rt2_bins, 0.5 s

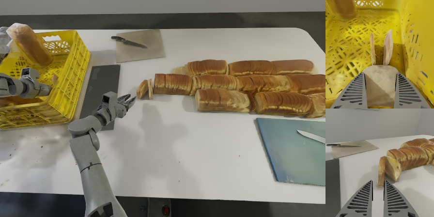R 681 -48 73, 81 -35 -48, -40 -92 1, 31. L 727 401 56, 54 9 -84, 18 -98 1, 84. Camera 226 -250 721, 51 4 -86, 3 -100 -3

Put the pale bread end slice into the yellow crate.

0 128 128 128 128 128 128 187 128 128 120 127 129 128 78
